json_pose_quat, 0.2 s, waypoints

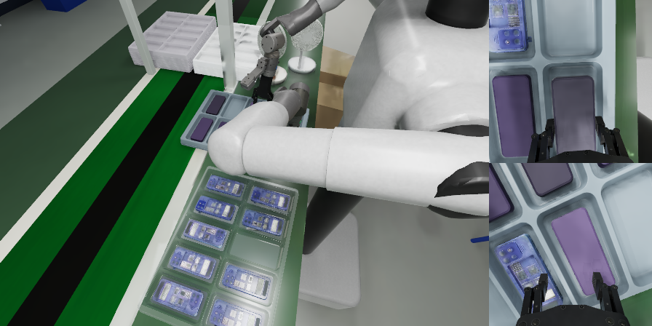R 332 -350 59, 8 20 -98, 90 -44 -2, 59. L 190 -168 59, -1 -25 -97, -100 3 0, 54. Camera 205 425 714, 15 -56 -81, -97 -25 0
{"right": {"position": [0.332, -0.350, 0.059], "rotation": [0.065, -0.845, -0.524, -0.089], "gripper": 0.059}, "left": {"position": [0.190, -0.168, 0.059], "rotation": [0.093, 0.693, -0.710, 0.088], "gripper": 0.054}}

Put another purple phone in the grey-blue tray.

{"right": {"position": [0.332, -0.353, 0.058], "rotation": [0.064, -0.845, -0.523, -0.088]}, "left": {"position": [0.190, -0.169, 0.058], "rotation": [0.092, 0.691, -0.711, 0.088], "gripper": 0.013}}
